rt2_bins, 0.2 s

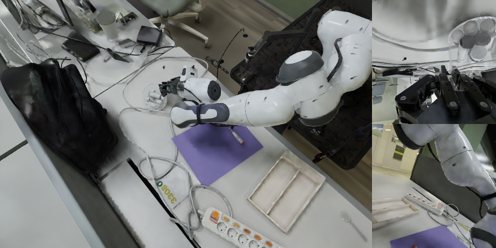R 484 -489 78, 14 -80 -59, 99 11 8, 18. Camera 835 95 983, -29 -35 -89, -75 66 -1

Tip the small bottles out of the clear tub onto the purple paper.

0 128 128 128 128 128 128 254
